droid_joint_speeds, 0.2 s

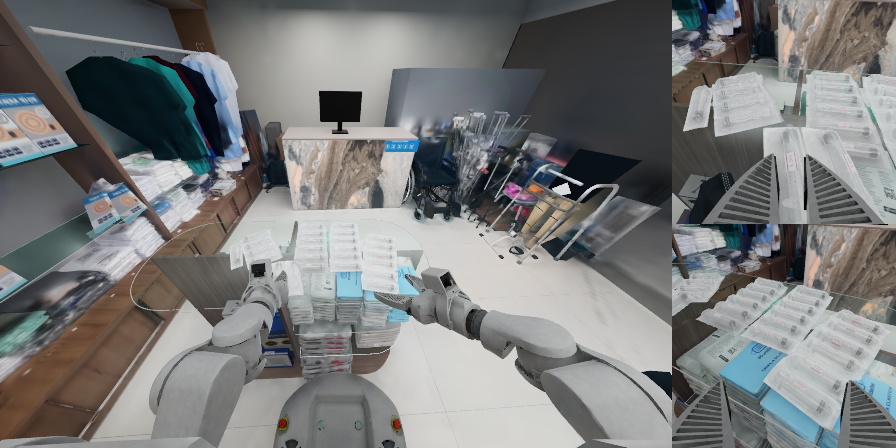R joints -96 -20 14 -156 9 -53 26, 397 -157 111, 71 41 -57, 50 -87 0, 119. L joints 89 -3 11 -156 -3 61 21, 436 218 107, 81 13 -58, 16 -99 0, 27. Base. Camera 54 24 632, 78 0 -62, 0 -100 1

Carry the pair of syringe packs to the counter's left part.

[0.00, 0.00, 0.00, 0.00, 0.00, 0.00, 0.00, 0.01, -0.06, -0.02, 0.01, -0.15, 0.00, 0.21, 0.02, 0.81, 0.000, 0.000, 0.00]
